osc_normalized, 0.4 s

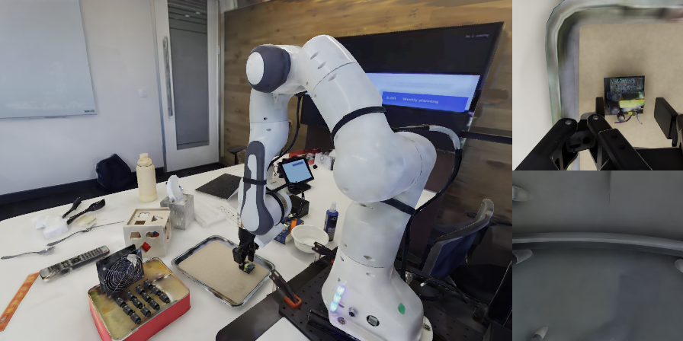R 389 -32 32, 0 1 -100, -17 99 1, 51. Camera -131 487 664, 65 -68 -35, -70 -71 6

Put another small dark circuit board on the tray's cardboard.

[0.047, -0.272, 0.237, 0.001, 0.006, 0.323, -0.18]
